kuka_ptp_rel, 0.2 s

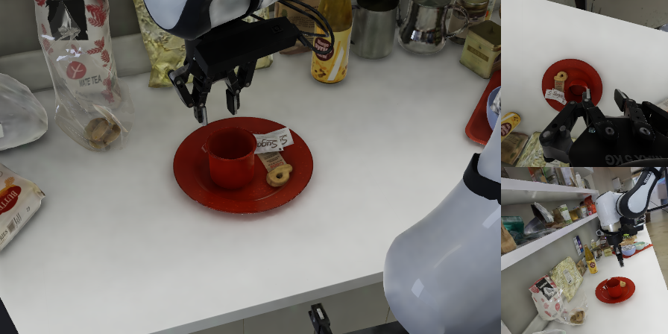R joints 1 4 18 -133 -4 135 7, 482 168 235, -1 -3 -100, -26 97 -3, 46. Camera -273 323 861, 69 -19 -69, -27 -96 0

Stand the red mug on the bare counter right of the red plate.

PTP_REL {A1 -0.26, A2 4.58, A3 -0.50, A4 2.11, A5 -1.31, A6 2.54, A7 -1.89}
GRIP(45.8)
